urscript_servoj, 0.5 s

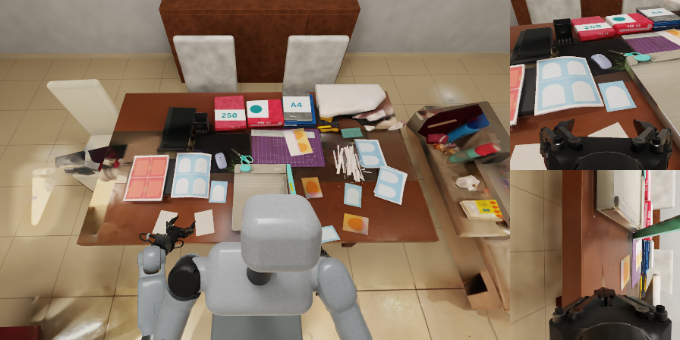R joints 50 -69 -143 110 -70 0 23, 219 -313 45, 91 6 -40, 40 3 92, 1. L joints 116 -70 -72 -135 -23 34 33, 293 338 198, 78 -21 -59, -26 -97 1, 89. Camera -114 13 1398, 49 0 -87, 0 -100 0
servoj([0.8670, -1.2029, -2.4938, 1.9190, -1.2163, 0.0028, 0.4100]) # right
rq_move(251) # right
servoj([2.0271, -1.2141, -1.2630, -2.3623, -0.4040, 0.5918, 0.5695]) # left
rq_move(0) # left

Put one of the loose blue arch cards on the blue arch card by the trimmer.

servoj([0.8176, -1.1694, -2.4179, 2.1113, -1.1588, -0.0227, 0.2531]) # right
rq_move(255) # right
